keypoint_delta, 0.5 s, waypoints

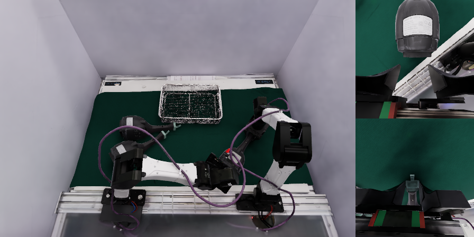R 353 947 487, 14 98 17, 76 0 -65, 40. L 145 877 258, 42 77 48, 75 1 -66, 86. Camera 964, -3 84 54, 100 4 0

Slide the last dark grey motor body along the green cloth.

R505500503495500510514499487 L514518506502502498495500504
